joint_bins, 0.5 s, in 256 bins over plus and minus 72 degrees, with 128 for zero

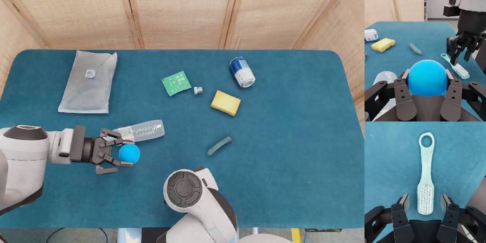R joints 16 4 22 -159 -6 163 59, 300 -6 51, 1 0 -100, -87 -49 -1, 53. L joints -17 16 36 -143 -73 97 113, 408 168 136, 6 -93 -37, -100 -7 1, 51. Camera 254 -3 847, 35 2 -93, 7 -100 1

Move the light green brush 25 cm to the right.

130 135 123 129 117 134 136 157 128 128 128 128 127 128 129 34
